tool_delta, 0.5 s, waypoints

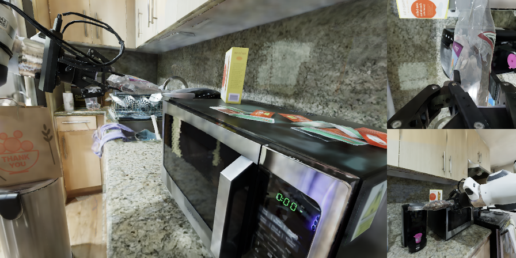R -220 36 578, 84 22 50, -19 98 -11, 37. Camera 366, 2 28 96, 100 -7 0

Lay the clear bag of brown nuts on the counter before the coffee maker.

R412538511498506502463
